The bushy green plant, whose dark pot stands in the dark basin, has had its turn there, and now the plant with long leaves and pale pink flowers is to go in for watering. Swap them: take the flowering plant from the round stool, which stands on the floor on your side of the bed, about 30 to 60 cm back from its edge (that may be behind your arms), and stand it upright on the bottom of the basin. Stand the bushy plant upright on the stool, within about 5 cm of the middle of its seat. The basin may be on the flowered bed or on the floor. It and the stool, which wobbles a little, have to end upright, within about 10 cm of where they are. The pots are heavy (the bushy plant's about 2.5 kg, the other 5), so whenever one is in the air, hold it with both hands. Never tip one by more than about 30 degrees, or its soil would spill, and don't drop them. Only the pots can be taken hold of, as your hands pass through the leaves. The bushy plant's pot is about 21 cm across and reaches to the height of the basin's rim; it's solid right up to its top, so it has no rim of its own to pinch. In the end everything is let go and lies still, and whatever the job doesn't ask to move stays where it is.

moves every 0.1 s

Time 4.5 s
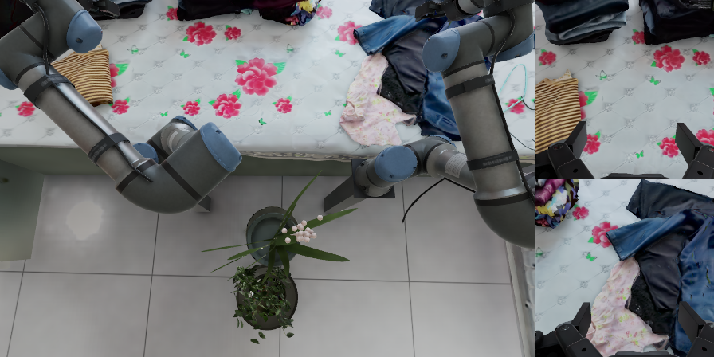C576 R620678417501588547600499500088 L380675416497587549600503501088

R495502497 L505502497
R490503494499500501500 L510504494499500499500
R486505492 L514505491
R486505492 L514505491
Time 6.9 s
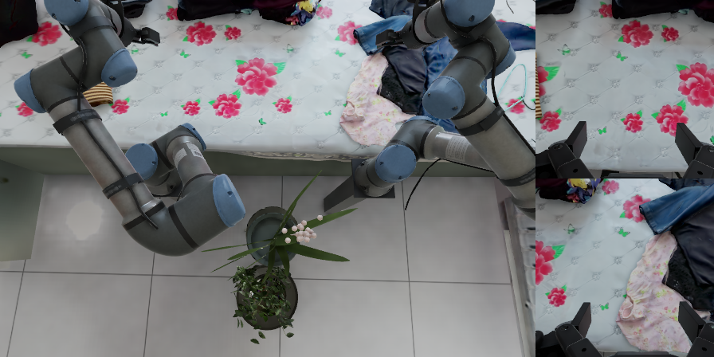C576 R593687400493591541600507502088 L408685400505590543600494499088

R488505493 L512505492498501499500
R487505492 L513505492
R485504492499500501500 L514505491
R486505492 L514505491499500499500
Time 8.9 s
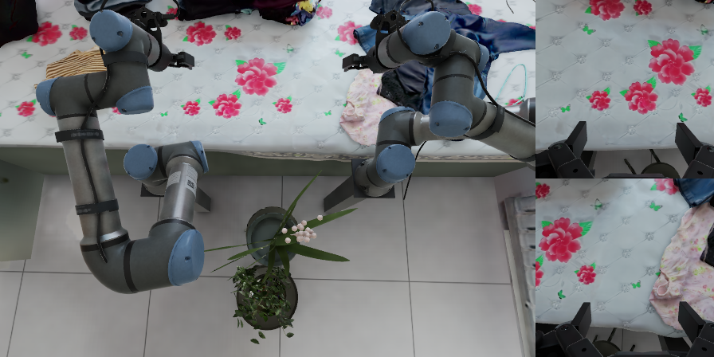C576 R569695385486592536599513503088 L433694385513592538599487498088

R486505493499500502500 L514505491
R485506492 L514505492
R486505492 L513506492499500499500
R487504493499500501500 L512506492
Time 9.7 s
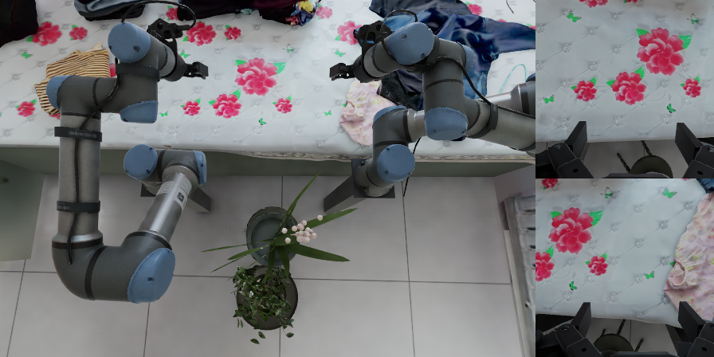C576 R559698379484593533599516503088 L442697379515592535599485498088

R486506491 L512506491499501499500
R487505491499499501500 L513506491499501499500
R486505491 L512506490
R488505491499500501500 L512505491499500499500
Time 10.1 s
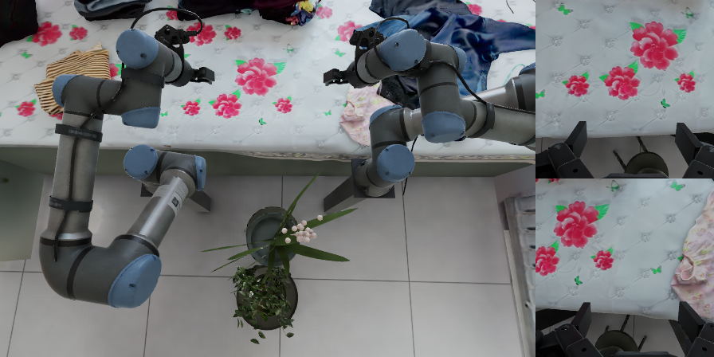C576 R555700376482593532598517504088 L447699376517593534599483497088

R488506491499500501500 L511505490
R489505490 L511506490499500498500
R488505489499500502500 L511506489
R488506488 L510506489499500498500
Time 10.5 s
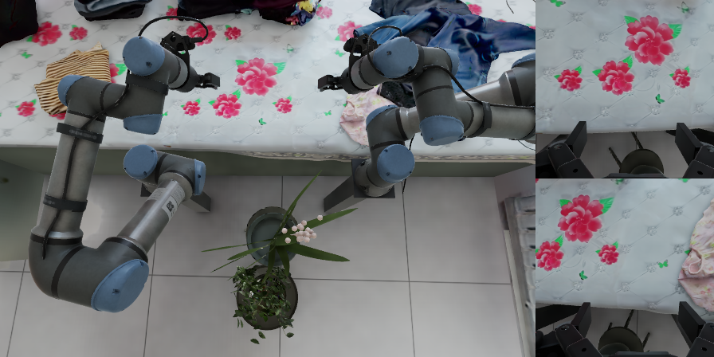C576 R551702372481593531598519503088 L451701373518593533598481497088

R489506490 L511506488
R489505489499499501500 L510507488498501499500
R489505489 L511506488
R489506489 L510506490
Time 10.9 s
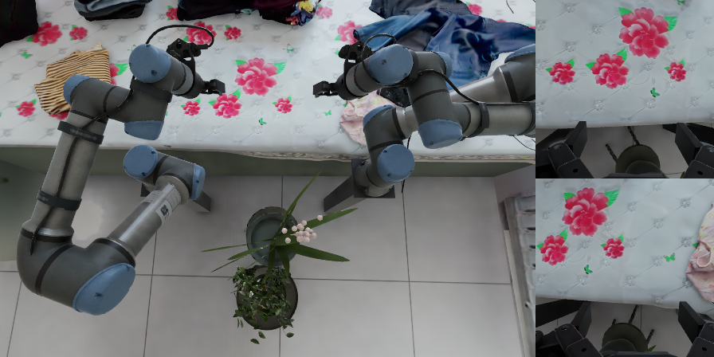C576 R547704368479593530598520504088 L455703369520593532598480497088

R490506489500500501500 L510506489499500499500
R491506489499500501500 L508506488
R491506487 L508506486499500499500
R491506487499500502500 L508506486499500499500
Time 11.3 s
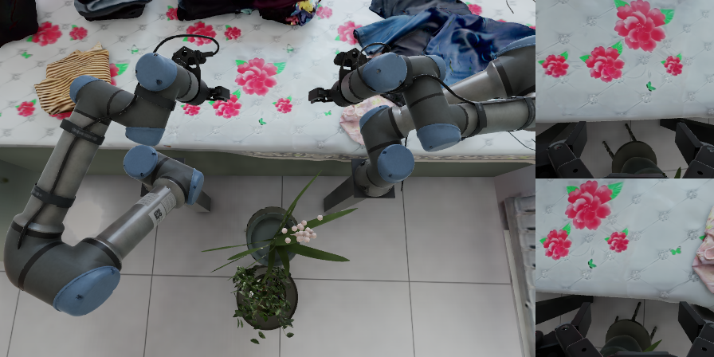C576 R544706363478593529598522504088 L458705364521593531598479497088

R491507486 L508506487
R491506487 L508506487499500499500
R491505487499500501500 L508506486499501499500
R492506488 L507506487
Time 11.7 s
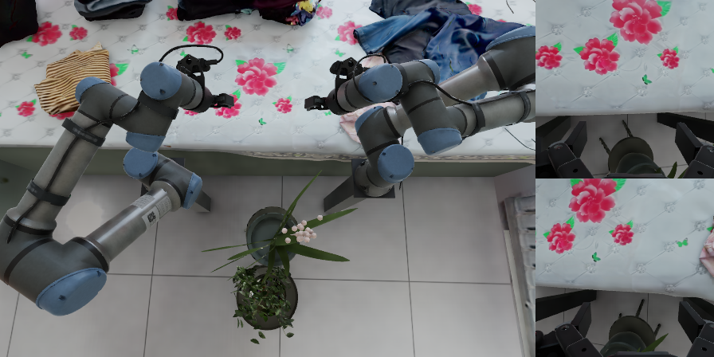C576 R541708359477593528597523504088 L461707360522593529597478497088

R493506488 L506506487499501499500
R494506486499500501500 L505506487499500499500
R494506486 L505507486
R494506486499499502500 L505506485499500499500
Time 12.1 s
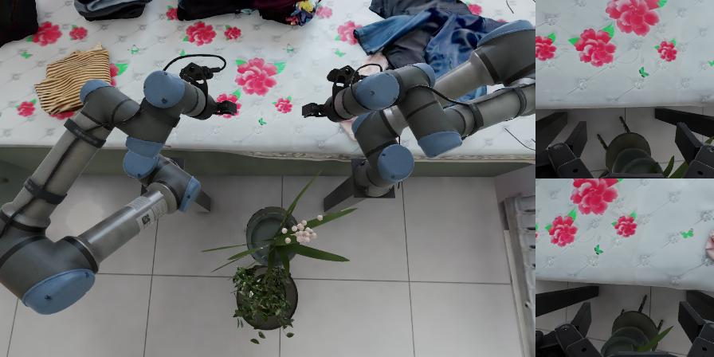C576 R539710354475593527597525503088 L463709355524593528597476497088

R494506486 L505506485499501499500
R495506486 L504506485498501498500
R494506486499500501500 L505506485
R495506487 L505506486
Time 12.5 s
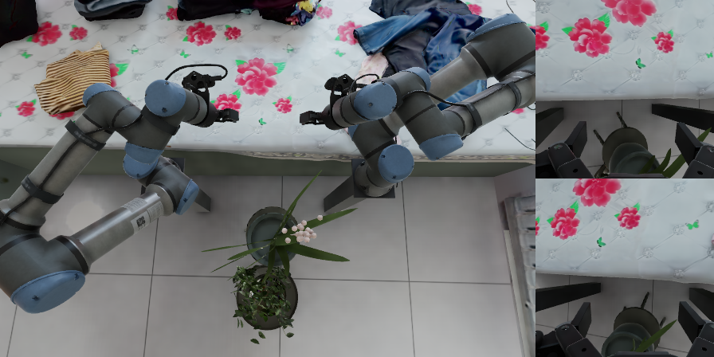C576 R537712348474593526597526504088 L465711350526593526597474496088

R495506486 L504506485
R497505485499500501500 L502506485499500499500
R497506485 L502506484
R497506485499500502500 L502506485499500498500
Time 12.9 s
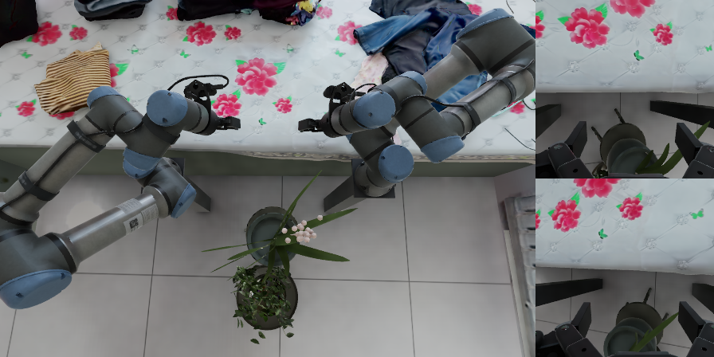C576 R536714343473593524596527504088 L466713344527593526596473496088

R497506485 L502506484
R497506485499500502500 L501506485499500499500
R497506485 L502506484499501499500
R497506486 L502506486
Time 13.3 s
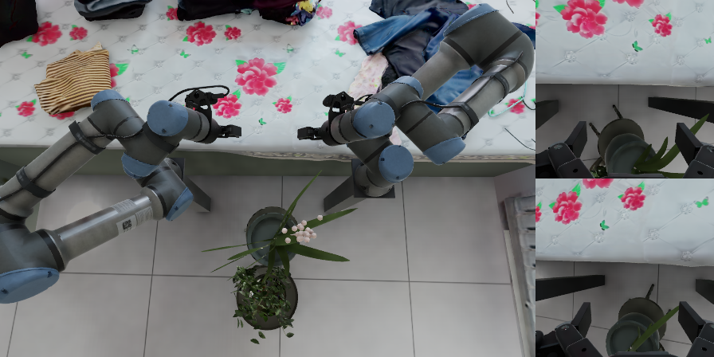C576 R535716337471593523596529503088 L467715339528593525596472496088

R497505486499499501462 L502506485499501499463
R497506486499499501462 L501505485499500499463
R497506485499500501463 L501506484498500499463
R497505484499500501479 L501506484499500499478
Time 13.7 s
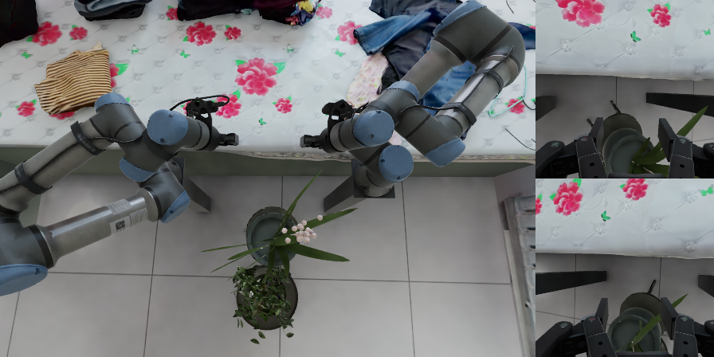C576 R535718332470593522595530504053 L468717333530593523595470496054

R498506484499500501494 L501506485499500499493
R498506485 L501506485
R497506485499500502500 L501506485499500499500
R497505486 L501506485
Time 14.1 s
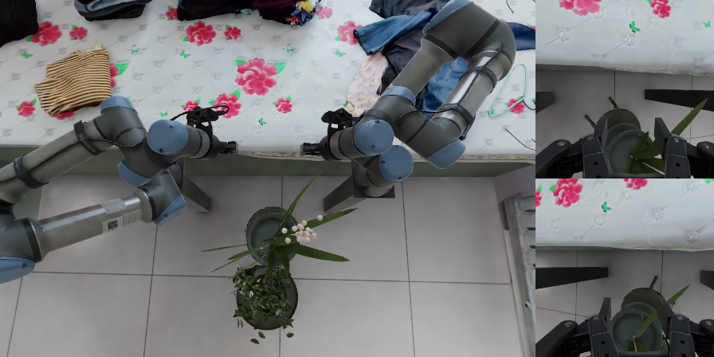C576 R534720327469593521595531504050 L469719328531593522595469497050

R497506485 L501506485499501499500
R498506486499500501500 L501506485499501499500
R498507485 L501507485
R498506485 L501506485499500499500
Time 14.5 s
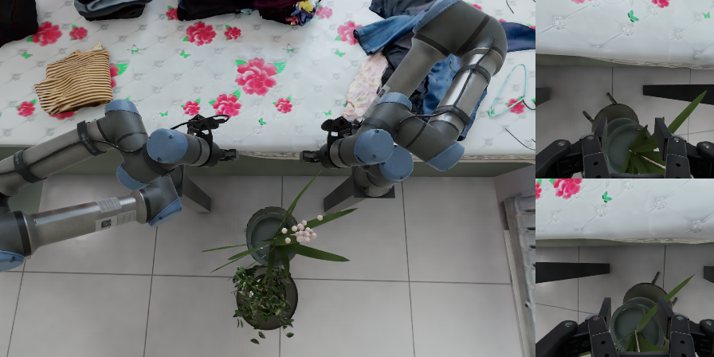C576 R534722321468593520595532503050 L469721322532592521595468496050

R497506484499500501500 L501506484499500499500
R497506485 L501506484498500498500
R497506485499500502500 L501507484
R498506486 L500506486
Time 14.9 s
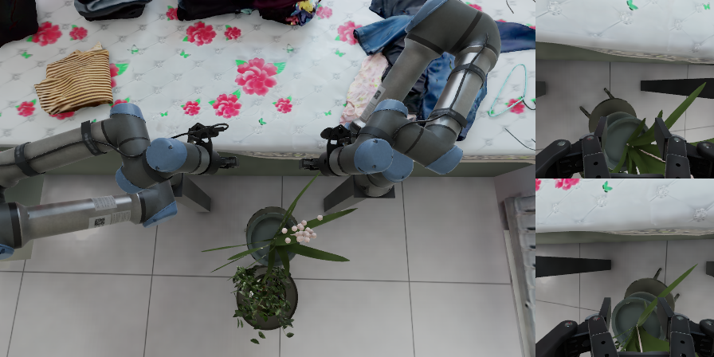C576 R533724316466592519594534503050 L470723317534592519594466497050

R498507485499499502500 L500507486499500499500
R498508486 L501508486
R498508485 L501509485
R498508486499500501500 L501508485499501499500
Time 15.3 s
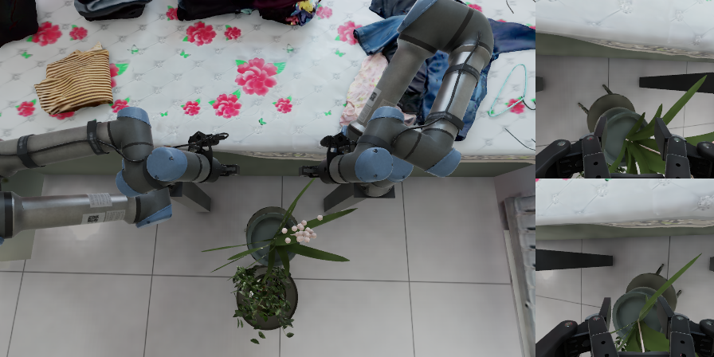C576 R533727311465592517594535504050 L470726312535592518594465497050

R498508485 L501508485
R498509486499500502500 L501508485
R498508485 L501508485499500499500
R498508486 L501508487
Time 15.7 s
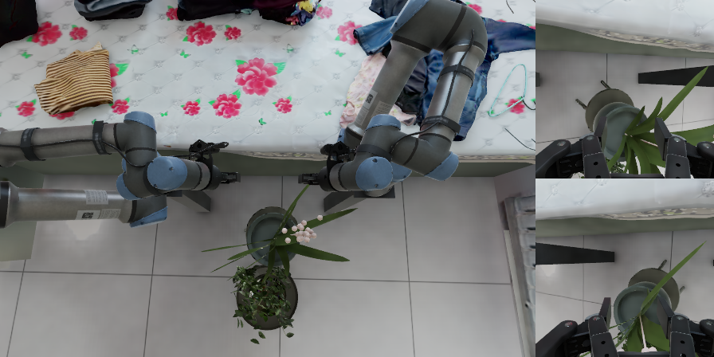C576 R532730306463592516593537503050 L471729306537591517593463497050

R499508487499500501500 L501509487
R499510488 L501510487499501499500
R499511487 L500511487
R499511487499500501500 L501511487
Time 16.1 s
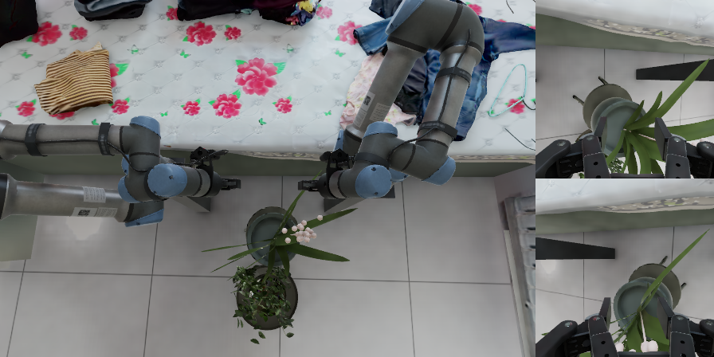C576 R532733301463591515593537503050 L471732302538591516592462497050

R499511487 L501511487499500499500
R499511488499499502500 L501512487
R499511487 L500511487499500499500
R500511488 L501511488499501499500
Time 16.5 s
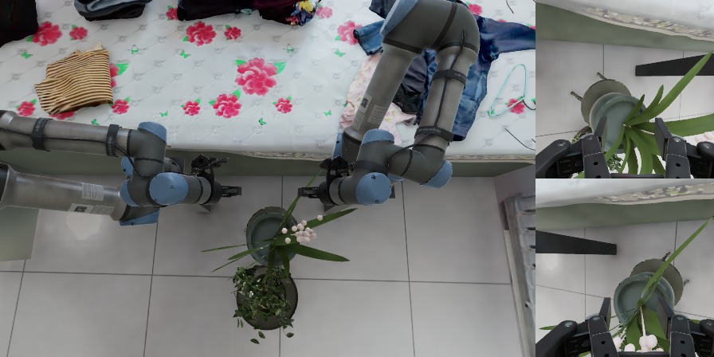C576 R532737296461591514592539503050 L472736297539591515592461497050

R500511489499500501500 L501511489
R500512490 L501512489
R500513489499500502500 L500513489499500499500
R500513489 L500513490
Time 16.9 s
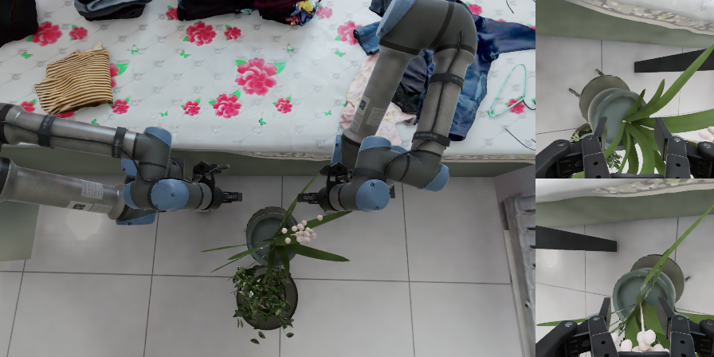C576 R532741292460591513591540503050 L472740293541590513591459497050

R500513489 L501514490
R500513490499500501500 L501513488499500499500
R500513490 L501514489
R500512491499500502500 L500512490498501499500
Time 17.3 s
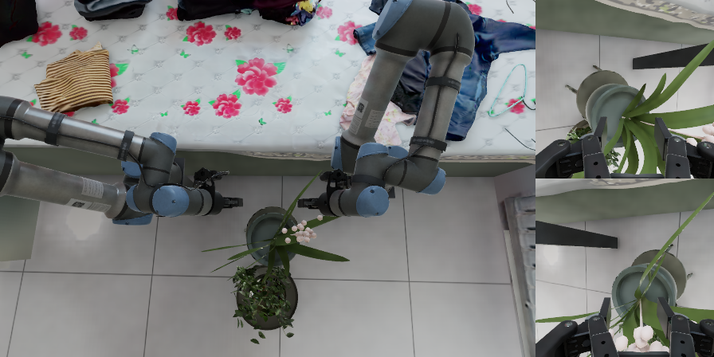C576 R533746289458590512591542502050 L473745289542590512591458498050

R500513491 L501513491
R501514491499500502500 L501514491499501499500
R501515492 L501515491
R502514492 L500515492499500499500
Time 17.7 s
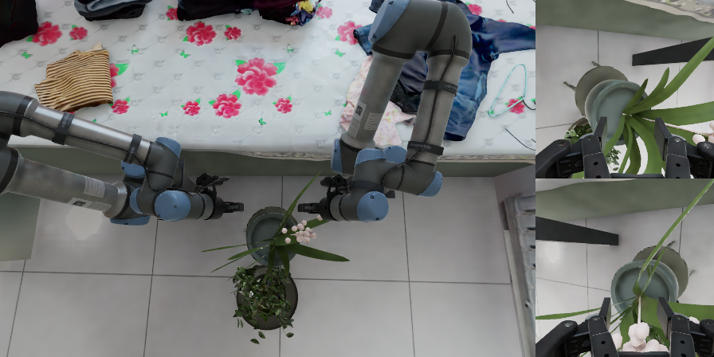C576 R533750286457590511590543502050 L473749286543590511590457497050

R501514492499499501500 L500515492
R501515492 L500516492499500499500
R501515492 L500515492499500499500
R501514493500500501500 L500514493
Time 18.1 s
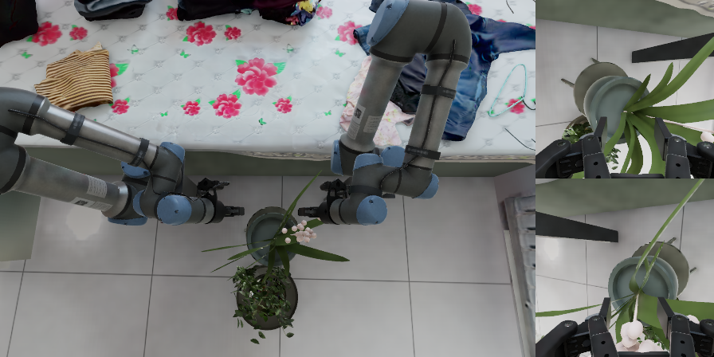C576 R534755283456589509590544502050 L474755283544589510590456498050

R502514493 L501514493499501499500
R502515494499500502500 L501515493
R502516494 L501516494499501499500
R502516494 L500516494
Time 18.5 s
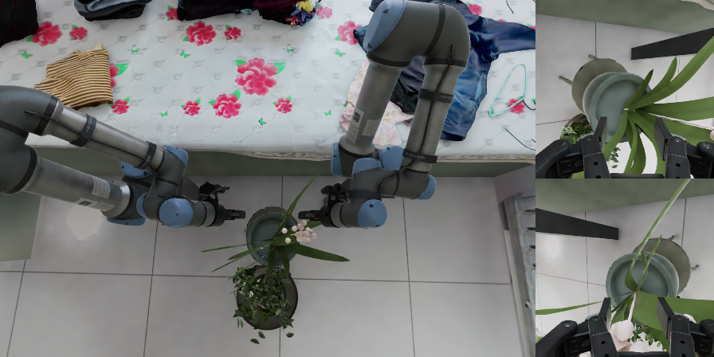C576 R534761281455589508589545502050 L474760281546589508589454497050

R501515494499500501500 L500516494499500499500
R502515494 L500516493499500499500
R502515494499500502500 L500516493
R502515495 L500515494499500499500
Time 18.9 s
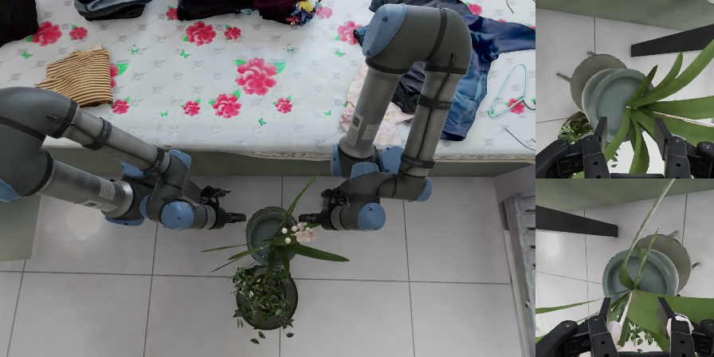C576 R535766278453588507588547502050 L475765279547588507588453498050

R501515495499500502500 L500515495
R501515495 L500515495499500498500
R502515494 L501516494
R502515494499499501500 L501516494499501499500
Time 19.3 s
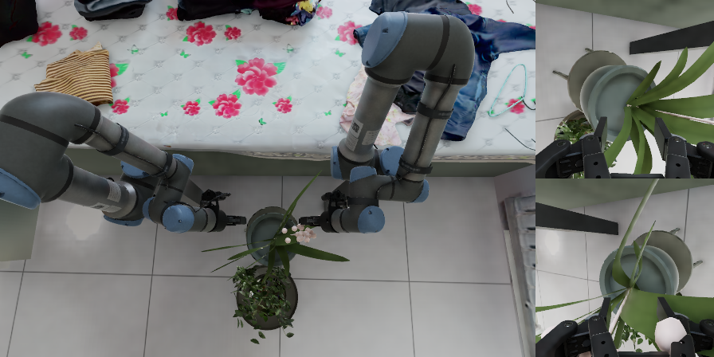C576 R536771276452588506588548501050 L475771277549587506587451498050

R502515494 L501516494
R502516494 L500516494499501499500
R502515494500500501500 L500516494
R502515495499500502500 L500515495499500499500
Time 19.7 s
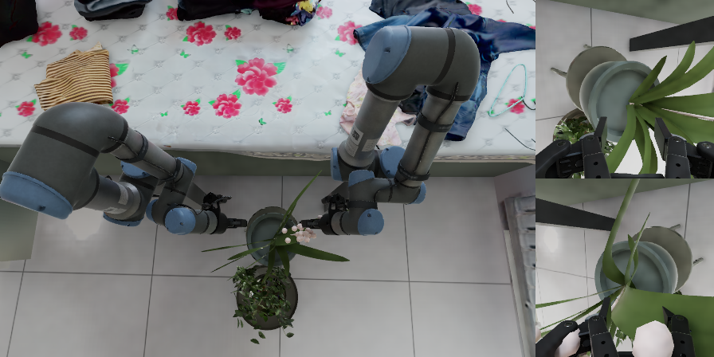C576 R537777274451587505587549501050 L475776275550587505587450498050

R502514495 L500515494499500499500
R502515495 L500515494
R502515494500500501500 L500517493499500499500
R502516494 L501516494
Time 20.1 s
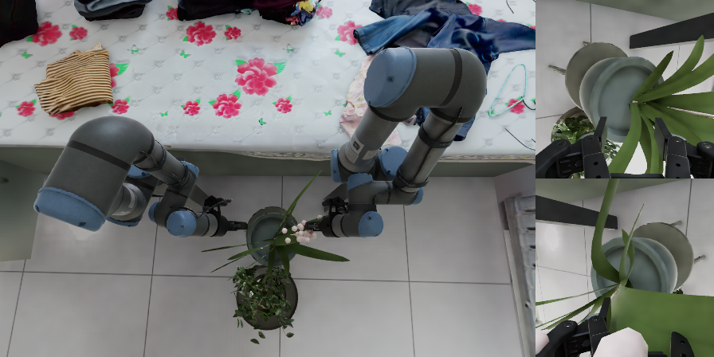C576 R538782272450586504586550501050 L476782272551586504586449499050

R502516494499500502500 L501516494498501499500
R502516494 L501515494
R502515495499499502500 L500516494499501499500
R501514495 L501515494
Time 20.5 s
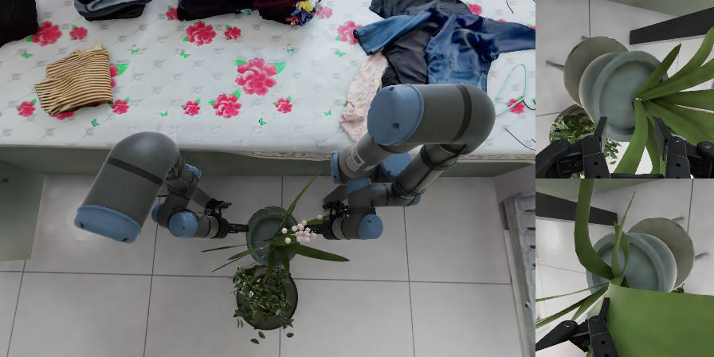C576 R539788270448586503586552501050 L476787270552586502586448499050

R501514495 L501515494499500499500
R501515494499500501500 L501515494
R502515494 L500516494499500499500
R502515494 L500516494499500499500
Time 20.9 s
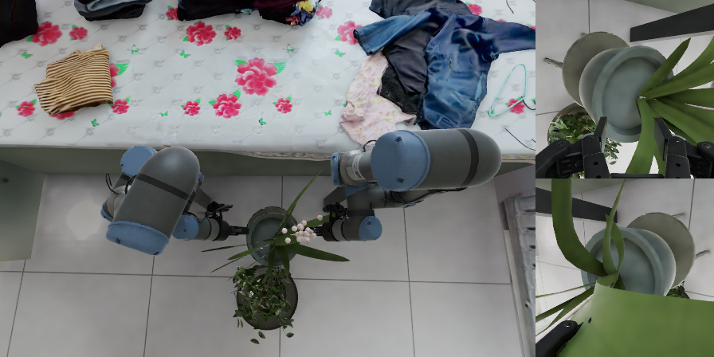C576 R539793268447585501585553501050 L476792268553585501585447499050

R502515494499500501500 L501516494
R502515494 L501516494499500499500
R502515494 L501515493
R502514495500500501500 L500515495499501498500
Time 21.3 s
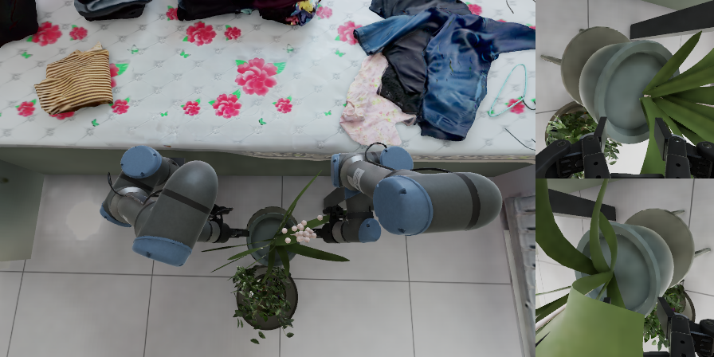C576 R540798266447585501585553500050 L477798266554584500584446500050

R502514494 L501513495
R501512495 L500513496
R501511495 L501511495
R501510495 L500511496
